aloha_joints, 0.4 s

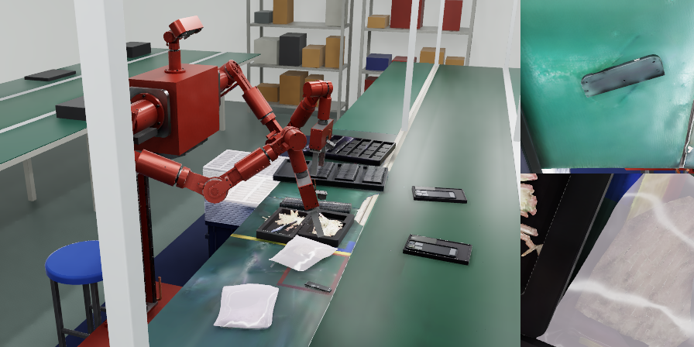R joints 158 -105 -115 -55 16 104 11, 503 -74 72, 29 9 -95, 37 -93 2, 93. L joints -128 -92 112 -107 -24 145 -37, 391 347 109, -8 0 -100, -1 -100 0, 94. Camera 896 -1679 841, -32 88 -34, 94 34 0
[-2.236, -1.600, 1.952, -1.863, -0.412, 2.530, -0.645, 1.00, 2.754, -1.836, -2.008, -0.958, 0.271, 1.808, 0.187, 0.99]

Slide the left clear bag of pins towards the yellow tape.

[-2.236, -1.600, 1.952, -1.863, -0.412, 2.530, -0.645, 1.00, 2.747, -1.803, -1.915, -0.902, 0.110, 1.720, 0.348, 1.00]
